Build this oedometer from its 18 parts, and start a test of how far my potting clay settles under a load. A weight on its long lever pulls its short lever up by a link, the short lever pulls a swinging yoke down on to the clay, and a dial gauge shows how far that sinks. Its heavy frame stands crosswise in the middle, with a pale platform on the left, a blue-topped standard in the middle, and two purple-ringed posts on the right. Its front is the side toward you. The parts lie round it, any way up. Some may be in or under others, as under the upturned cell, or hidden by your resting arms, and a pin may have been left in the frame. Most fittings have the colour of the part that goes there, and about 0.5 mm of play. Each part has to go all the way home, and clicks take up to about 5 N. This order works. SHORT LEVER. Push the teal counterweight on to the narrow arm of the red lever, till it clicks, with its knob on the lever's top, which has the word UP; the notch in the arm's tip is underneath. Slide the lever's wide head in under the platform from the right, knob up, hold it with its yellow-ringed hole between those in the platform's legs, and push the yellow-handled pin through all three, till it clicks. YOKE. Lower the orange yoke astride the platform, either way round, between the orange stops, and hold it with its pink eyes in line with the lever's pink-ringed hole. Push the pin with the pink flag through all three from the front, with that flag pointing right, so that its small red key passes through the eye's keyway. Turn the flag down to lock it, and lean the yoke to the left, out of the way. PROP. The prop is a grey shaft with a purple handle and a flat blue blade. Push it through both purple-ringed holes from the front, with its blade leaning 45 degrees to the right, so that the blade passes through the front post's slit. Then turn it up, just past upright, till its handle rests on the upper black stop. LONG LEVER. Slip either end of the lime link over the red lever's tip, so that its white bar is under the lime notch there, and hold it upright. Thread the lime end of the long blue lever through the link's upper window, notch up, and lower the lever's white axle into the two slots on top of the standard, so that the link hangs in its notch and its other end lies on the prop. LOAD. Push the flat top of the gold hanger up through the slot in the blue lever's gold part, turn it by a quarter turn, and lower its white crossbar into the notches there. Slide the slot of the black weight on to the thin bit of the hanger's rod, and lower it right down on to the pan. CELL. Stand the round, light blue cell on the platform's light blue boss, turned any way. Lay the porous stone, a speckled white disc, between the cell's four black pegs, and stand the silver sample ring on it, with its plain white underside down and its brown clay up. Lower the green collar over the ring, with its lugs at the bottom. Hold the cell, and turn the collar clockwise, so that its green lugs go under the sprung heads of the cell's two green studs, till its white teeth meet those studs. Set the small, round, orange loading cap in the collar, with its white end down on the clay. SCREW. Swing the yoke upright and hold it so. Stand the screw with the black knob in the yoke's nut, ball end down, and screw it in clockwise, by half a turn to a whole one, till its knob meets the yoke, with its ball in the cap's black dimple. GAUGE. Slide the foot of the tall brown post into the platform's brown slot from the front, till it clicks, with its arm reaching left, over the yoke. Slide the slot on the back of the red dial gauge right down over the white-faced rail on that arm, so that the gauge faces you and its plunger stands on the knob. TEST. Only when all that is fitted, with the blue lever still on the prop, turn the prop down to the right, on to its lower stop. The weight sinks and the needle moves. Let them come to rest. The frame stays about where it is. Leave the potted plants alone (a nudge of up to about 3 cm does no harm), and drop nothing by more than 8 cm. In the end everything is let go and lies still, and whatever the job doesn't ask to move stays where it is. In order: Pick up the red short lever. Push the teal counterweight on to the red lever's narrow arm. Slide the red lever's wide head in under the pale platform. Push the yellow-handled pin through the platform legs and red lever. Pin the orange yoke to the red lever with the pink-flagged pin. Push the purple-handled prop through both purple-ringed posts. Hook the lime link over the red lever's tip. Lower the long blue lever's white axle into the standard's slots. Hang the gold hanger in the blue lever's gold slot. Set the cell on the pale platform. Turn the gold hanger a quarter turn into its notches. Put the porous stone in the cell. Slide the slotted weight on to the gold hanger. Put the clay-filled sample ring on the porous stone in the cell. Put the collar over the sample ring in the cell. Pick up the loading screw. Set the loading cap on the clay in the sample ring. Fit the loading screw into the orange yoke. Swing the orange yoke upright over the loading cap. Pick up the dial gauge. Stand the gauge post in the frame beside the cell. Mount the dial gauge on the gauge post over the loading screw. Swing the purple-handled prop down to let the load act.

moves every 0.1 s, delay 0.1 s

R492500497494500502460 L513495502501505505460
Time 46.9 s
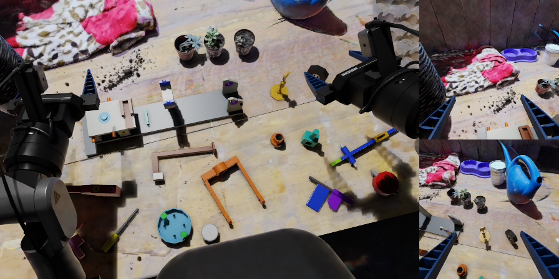C572 R558654337464560572589500545101e622629239 L425659336495530595600499506101e435678221

R483500494488501504460 L525489504502510509460
R480499494485501504466 L534484506503513512460e472491503
R480500493484501504485 L536483507504513513472e468488505
R479506490481502502494 L544482506504517517484
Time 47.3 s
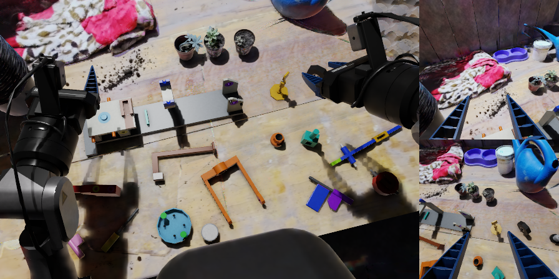C572 R551655333461570560589514542058e621622247 L435655338504527596599511493051e429676223

R478512485477503501500 L550479506505519519495
R485517482476506498500 L551480504506519520500
R491519482476507495500 L551483502506519520500
R500524482478509493500 L550486499506519520500
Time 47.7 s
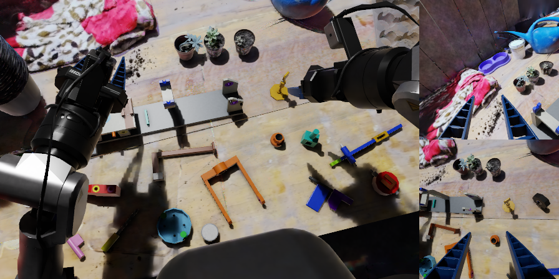C572 R545662326466587535593525528055e616615259 L454647340522524594587539470041e421670228

R508527483480511491500e484495523 L549487496507519520500
R516527485483512490500e490490515 L547490494507519520500
R522525489486512489500 L546492493507518521500
R521523491490511491500 L543495490507518521500
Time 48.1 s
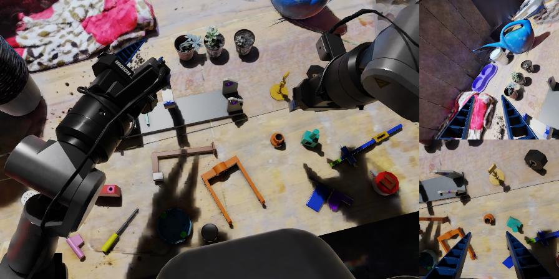C572 R550673319482597514598517506055e610614268 L474642338540525588561565454041e417663236

R518522492491510492500 L542498487508518521500
R518520494493508493500e497491504 L539499487508518520500
R517517496495508494500 L539500486508518520500
R516516496496508494500 L534504485509517521500
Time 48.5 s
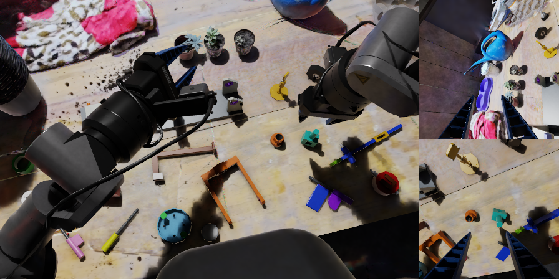C572 R557682316494600504599506491055e608613271 L491641333554530579525583451041e414655243

R515517496495507494500 L531508483509517521500
R508511497497504497500e497493503 L528510482508517520500
R503503499e499489501 L528510482508518520500
R501499501 L524512482509518520500
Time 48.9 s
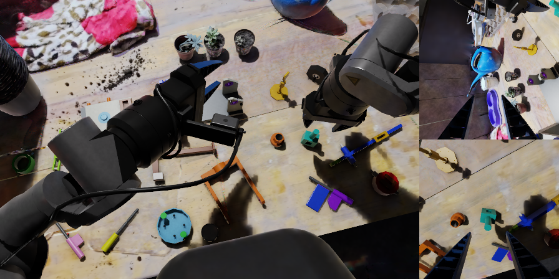C572 R561687315500600500599500483055e607612271 L504644326562539568487591460041e413647249

L520514482509518520500
L516518481509517520500
Re498488501 L515518481509517520500
Re498485501 L512520481508518520500
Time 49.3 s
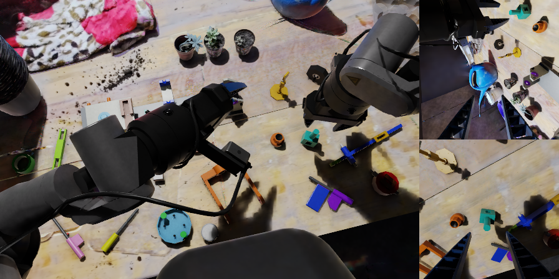C572 R561687315500600500599500483055e607611271 L513651319566549557453586480041e413640254

R502498501 L508520482508518520500
L503522483508517520500
L501523483508518520500
L497525484508518520500
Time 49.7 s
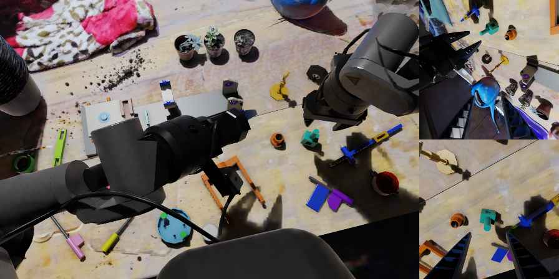C572 R562687315501600500599499483055e607607271 L516659311563562546428569506041e413633257

Re498486501 L494525485507518520500
Re497485501 L490525486506518520500
R502498502 L486525487506518520500
R500500500 L481525488506518520500
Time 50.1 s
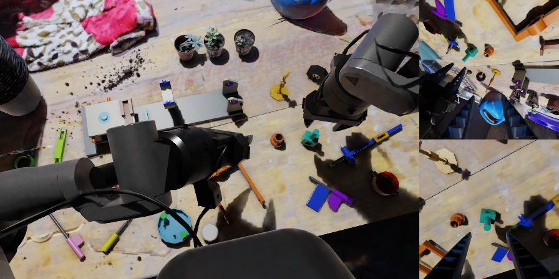C572 R561687315501600500599499483055e606605272 L514669304555575537417544534041e414627259

L479525488505518520500
L475524490504519520500
L473524490504519520500
Re497489501 L467522492503518520500
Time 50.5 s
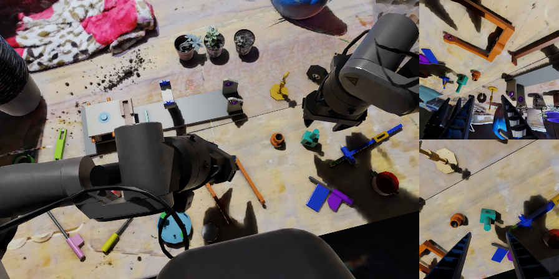C572 R562687315501600500599499483055e606604272 L505679299540587529421516560041e414622260

Re497488501 L464521491502519520500
R502499501 L460519493501519520500e495478499
R500500500 L458518493500519520500e496476499
L453514495499519520500
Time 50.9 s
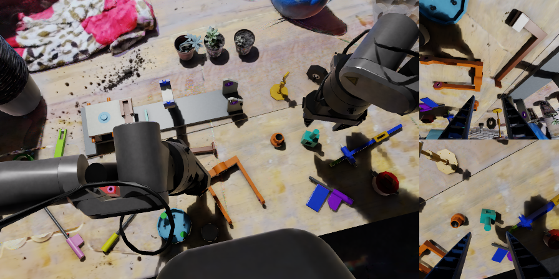C572 R561687315500600500599500483055e606602272 L491688295521595522441495580041e412617259

L449512493497519520500
L445508493496518519500
Re497491501 L444505492495518518500e491476492
Re497491501 L448502492494515516500e492474492
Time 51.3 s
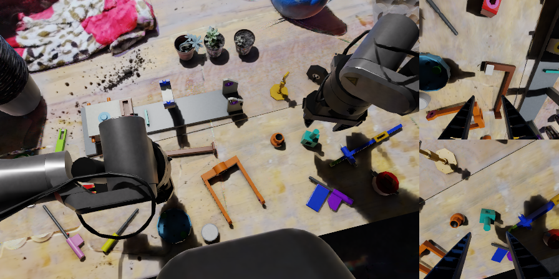C572 R562687315500600500599500483055e605601272 L470692291499599514470486594041e409610257

R501498501 L451500493494513514500
L457499494494512511500
L462498493494510509500
L469497494495507507500e497481493
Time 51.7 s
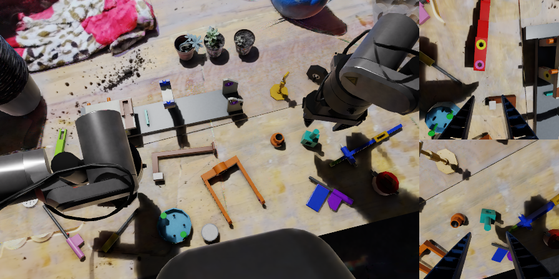C572 R562687315501600500599499483055e605599272 L452693287483598507492492599041e406603254

L474497494495506506500e499479494
L475495496496506506500
Re496492501 L475496495496506505500
Re496493501 L485498497498503503500
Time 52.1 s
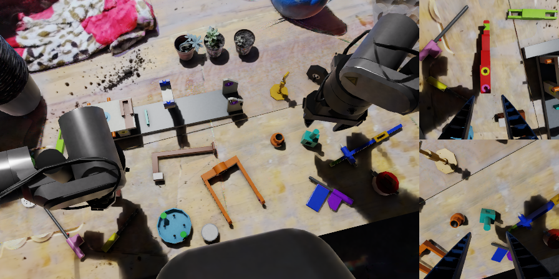C572 R562687315500600500599500483055e605599272 L441691285476597502503499600041e405598252

R501499502 L495499499e502492499
L499500500e504493501
hold
hold
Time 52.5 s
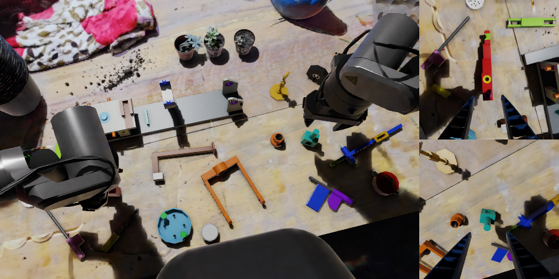C572 R562687315501600500599499483055e604597272 L438691284474597501504500600041e404596251

hold
hold
hold
hold
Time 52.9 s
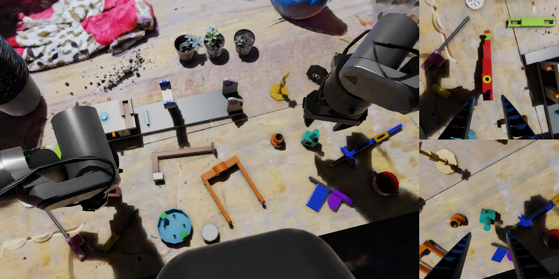C572 R562687315501600500599499483055e604597272 L439691284474597501505500600041e404596251

L497513499
L493524499
L494519497
L495516499
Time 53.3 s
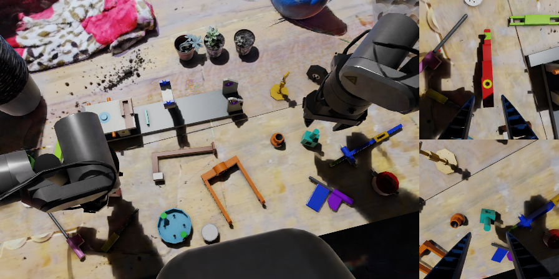C572 R562687315501600500599500483055e604597272 L437696284474597501505500600041e404598251

L495518501e500505501
L494516500e500504501
L495512501
L496511501
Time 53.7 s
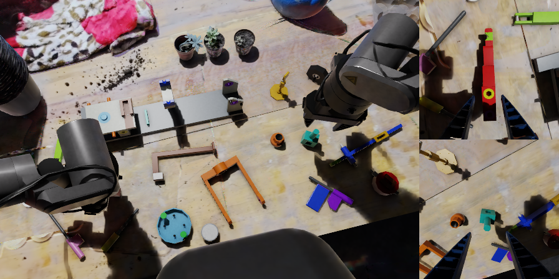C572 R562687315500600500599500483055e604597272 L436702284474597501505500600041e404600252

L497511500
L497509501
L497508501
L497506500
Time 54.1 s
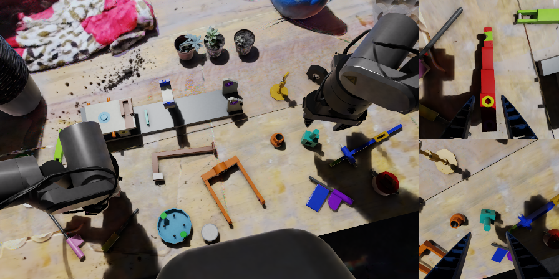C572 R562687315500600500599500483055e604597272 L435706284474597501505500600041e404602252

L498506500
L498507501
L498506501e496508498
L498503500501499500460e496507497
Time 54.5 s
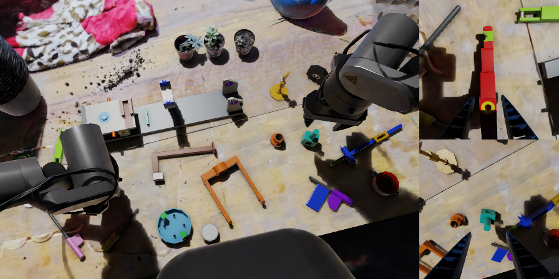C572 R562687315500600500599500483055e604597272 L434708284474597501505500600041e404604252

L499501501501499499460
L499500500500500499474
L499500501500500500482
L499500501500499500482
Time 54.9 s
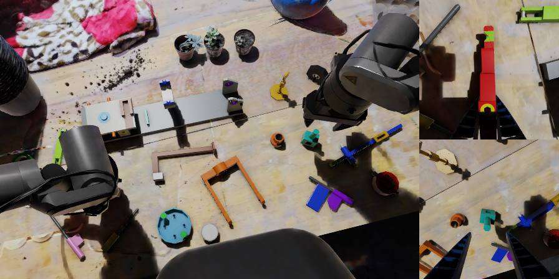C572 R562687315500600500599500483055e604597272 L434709284474597502505499600020e403605252

L499500500500499500481
hold
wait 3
R486498498500497505500 L500486500
R472496496500495511500 L500472500501500499490
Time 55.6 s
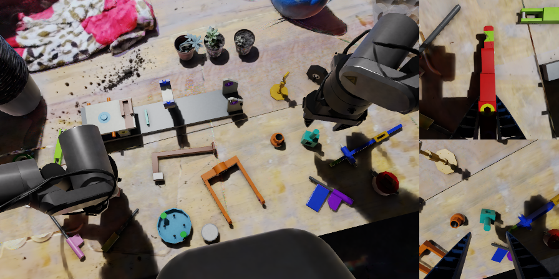C572 R561687315499600500599501484055e604597272 L434708284474597501504500600020e402604251

R463495495500494514500 L501458504507502494490
R463495494500493515500 L501453503512504489490
R455492493500492518500 L501451503515504487490
R448489493501492521500 L502452503515504486490
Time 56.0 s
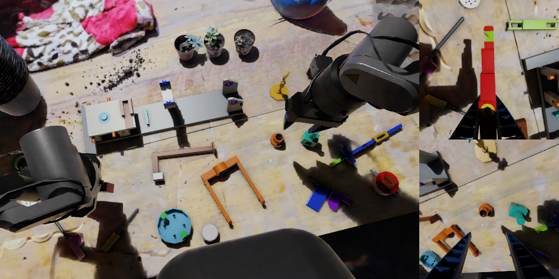C572 R545685313478598498597522493055e605598272 L434692284485598512506489599020e395596239

R446483496503493522500 L501461503512503489490
R448478497504494521500 L500469503510502492490
R451474500505495521500 L501473502509503492490
R452472502505496522500 L501473502509502492490
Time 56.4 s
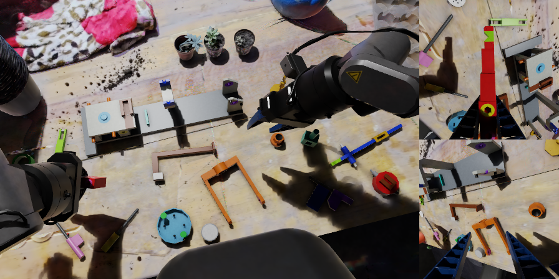C572 R523677311449586499586551505055e605600271 L435677284501596528508472596020e388590220

R455469506507499522500 L500484501505501496490
R458465509508500521500 L500494501
R463462513508502520500e504512498 L501498501
R466460517509505520500e503514499 L501498501
